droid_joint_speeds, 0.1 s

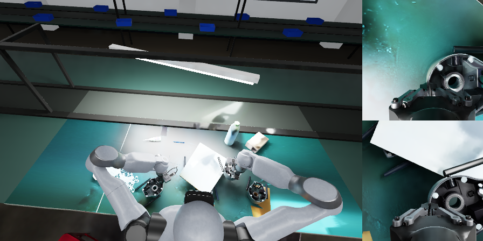R joints -99 -39 53 113 49 -38 -50, 391 -296 144, 5 0 -100, 99 -15 5, 5. L joints 125 48 -67 -117 -10 10 52, 349 198 42, -3 4 -100, -60 80 5, 6. Camera -94 58 1240, 67 3 -74, 8 -100 3

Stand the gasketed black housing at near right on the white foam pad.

[-0.40, -0.93, 0.38, -0.39, 0.47, 0.25, 0.15, 1.00, -0.02, -0.01, 0.01, -0.03, 0.00, 0.01, 0.00, 1.00]
